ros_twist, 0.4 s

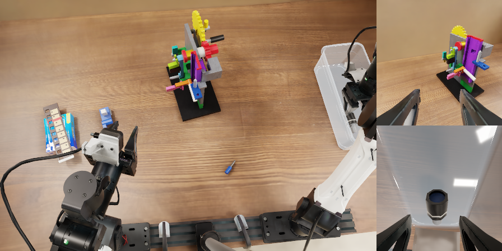R 301 -468 57, -26 0 -96, 5 -100 -2, 53. L 217 172 246, 93 -33 -14, -33 -94 0, 44. Camera -41 47 891, 37 -2 -93, -8 -100 -1

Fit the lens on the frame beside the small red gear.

right_twist: {linear: {x: -0.005, y: 0.000, z: -0.034}, angular: {x: -0.01, y: -0.04, z: 0.00}}
right_gripper: {position: 0.054}
left_twist: {linear: {x: 0.000, y: 0.000, z: 0.000}, angular: {x: 0.00, y: 0.00, z: 0.00}}
left_gripper: {position: 0.044}
